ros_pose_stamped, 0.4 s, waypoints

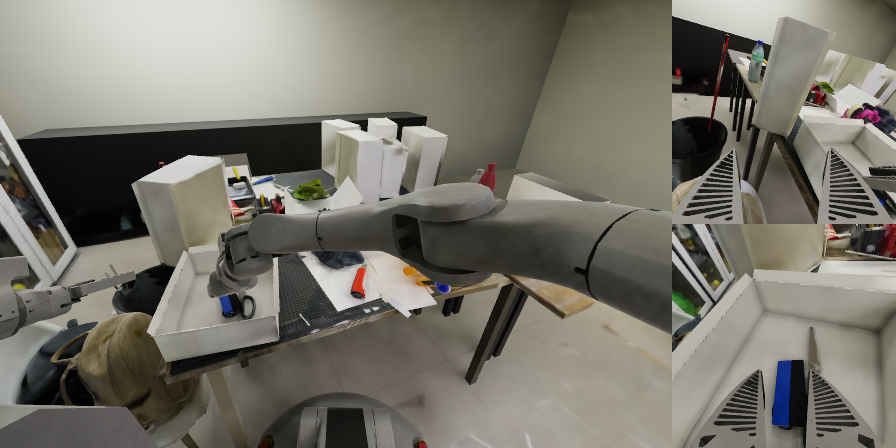R 316 327 61, 48 44 -75, 54 -83 -14, 59. L 262 574 142, 90 -18 -40, -7 -96 28, 113. Base. Camera -235 23 590, 87 1 -50, 1 -100 0
right_pose: {position: {x: 0.3163, y: 0.3271, z: 0.0608}, orientation: {x: -0.904, y: -0.243, z: -0.311, w: 0.162}}
right_gripper: {position: 0.0593}
left_pose: {position: {x: 0.2618, y: 0.5738, z: 0.1419}, orientation: {x: 0.836, y: 0.044, z: 0.529, w: 0.137}}
left_gripper: {position: 0.1127}
base: {forward: 0.0000, left: 0.0000, turn_left: 0.000}

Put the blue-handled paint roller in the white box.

right_pose: {position: {x: 0.3166, y: 0.2971, z: 0.1408}, orientation: {x: -0.905, y: -0.247, z: -0.308, w: 0.156}}
right_gripper: {position: 0.0601}
left_pose: {position: {x: 0.2617, y: 0.5737, z: 0.1415}, orientation: {x: 0.838, y: 0.040, z: 0.526, w: 0.141}}
left_gripper: {position: 0.1140}
base: {forward: 0.0000, left: -0.0001, turn_left: 0.000}
